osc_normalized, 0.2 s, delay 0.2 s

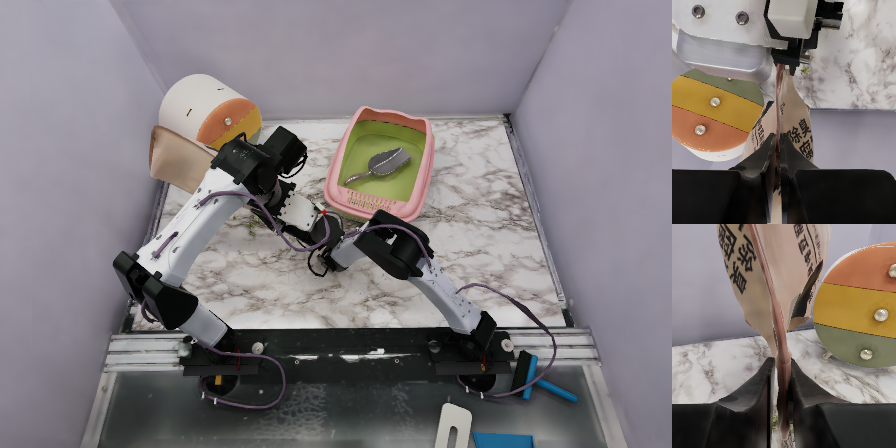R 325 219 147, 36 84 39, 89 -44 11, 11. L 283 190 263, 34 7 -94, -87 41 -28, 5. Camera -175 10 951, 49 1 -87, -1 -100 -2

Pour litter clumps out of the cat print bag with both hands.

[0.029, 0.026, -0.008, -0.010, -0.002, 0.005, 1.00, 0.028, 0.030, -0.010, -0.020, -0.004, 0.000, 1.00]
